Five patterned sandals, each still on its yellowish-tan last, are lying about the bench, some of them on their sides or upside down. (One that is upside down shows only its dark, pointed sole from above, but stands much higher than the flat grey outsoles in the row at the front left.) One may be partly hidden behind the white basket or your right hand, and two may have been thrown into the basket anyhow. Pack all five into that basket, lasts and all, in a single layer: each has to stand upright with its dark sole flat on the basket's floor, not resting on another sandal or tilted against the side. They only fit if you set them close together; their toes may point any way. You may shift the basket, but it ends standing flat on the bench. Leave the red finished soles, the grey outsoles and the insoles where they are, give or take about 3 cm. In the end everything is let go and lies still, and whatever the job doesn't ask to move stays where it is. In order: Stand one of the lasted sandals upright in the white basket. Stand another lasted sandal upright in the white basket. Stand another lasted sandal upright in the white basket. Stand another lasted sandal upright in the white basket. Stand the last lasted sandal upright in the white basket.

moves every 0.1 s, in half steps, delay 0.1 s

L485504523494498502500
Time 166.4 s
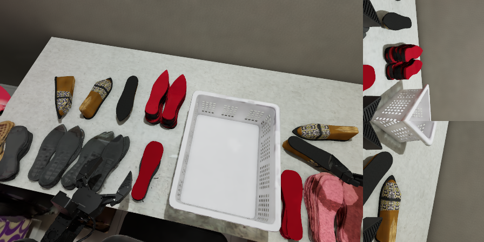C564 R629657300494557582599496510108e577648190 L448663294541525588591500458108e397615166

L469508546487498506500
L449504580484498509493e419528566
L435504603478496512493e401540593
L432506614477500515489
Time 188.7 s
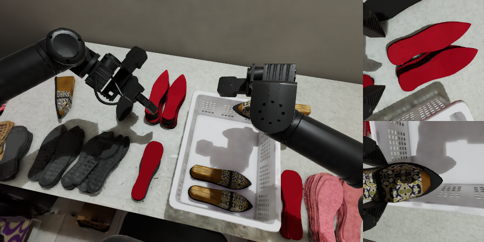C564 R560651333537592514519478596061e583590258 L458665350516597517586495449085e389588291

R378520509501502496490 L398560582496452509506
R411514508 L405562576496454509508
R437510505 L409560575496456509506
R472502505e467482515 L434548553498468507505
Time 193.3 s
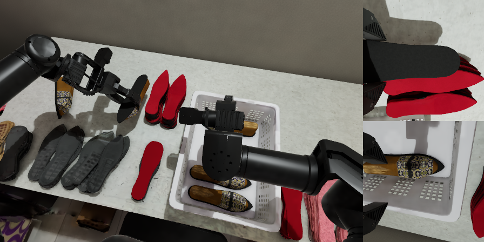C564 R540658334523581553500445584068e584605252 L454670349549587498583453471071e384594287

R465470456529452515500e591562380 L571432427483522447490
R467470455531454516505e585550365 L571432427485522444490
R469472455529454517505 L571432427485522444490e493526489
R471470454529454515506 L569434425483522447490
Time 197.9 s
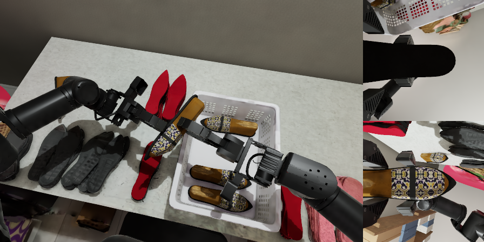C564 R497632313415508552482403484053e608611218 L493634305585492448481403483094e388610285

R504496507
R504498505 L499504498
hold
R511504503491506498490 L475504515
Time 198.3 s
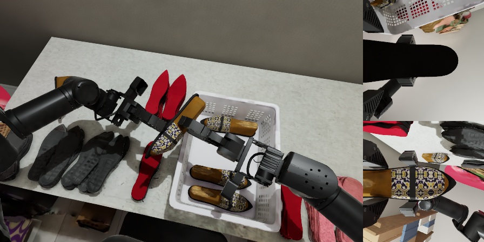C564 R498632313415508552481403484053e608610217 L493634305585492448481403483094e387610285

R524510504481514497490 L450506530
R541516505467522494490 L417512554502494508500
R549522505456528491490 L396518566504490514500
R555522506452530490490 L387526572507480531500
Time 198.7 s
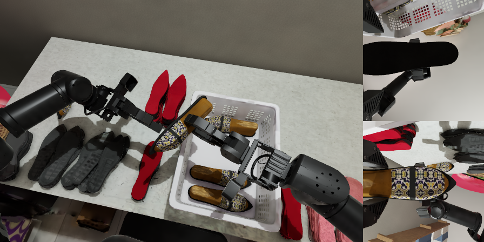C564 R506636316425525561476403510053e610607213 L478637313587497450486403482094e384606284

R555520504452530490490 L390534567509472547500
R555518506452532490490 L387534566512468553500
R555516506452532492490 L389532566512468553500
R554516506454530492490 L391532565512468553495
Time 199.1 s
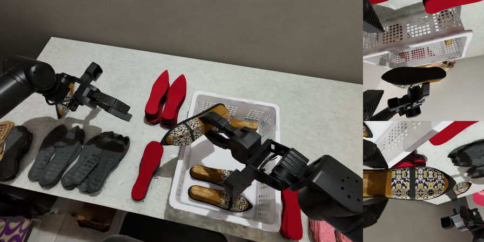C564 R518642317442553562478417550053e612603211 L455646326589533470527407477094e375598279

R555516510454530490490 L391530565512468551495
R551512511454530490490 L389528564512468551495
R549510512454530492490e482512555 L389528564512468551500
R551512511454532492490e474512565 L389530566512468551500
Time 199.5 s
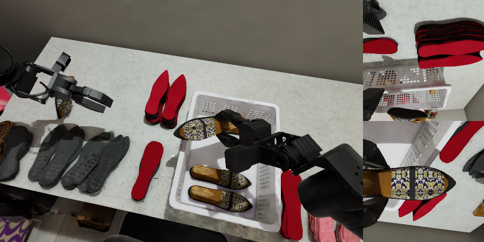C564 R532648318463580547489446584053e610602220 L429655340570571496569430482089e370592274

R551514513452532492490 L389532564512468551500
R549514513452530492490 L388532562512468553500
R552514517454532490490 L386534562512468553500
R552518515454530490490 L388536562510468551495
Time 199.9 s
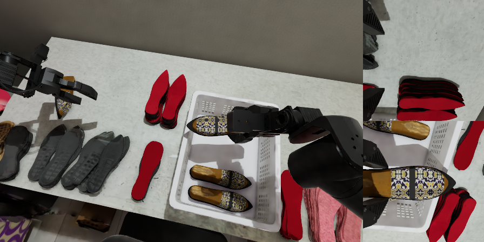C564 R542652319475594525506476597053e605601232 L408662352542590513591459494089e368590272

R550516515458528491490 L390536559510468551495
R539512514469522492490 L392536559510470553495
R528508511478516494490 L395536556510470553500
R514504506489508497490 L403538554509472549500
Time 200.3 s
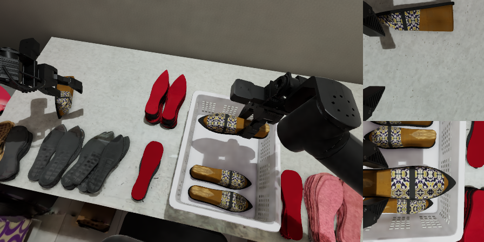C564 R549654320482598504521500598053e599597242 L384669365499597526599497515084e368591272

R507502504 L406538551509474547500
L430528538506480536500e520530521
L452522523504486524500e519528516
Re502486501 L481512514503492510500
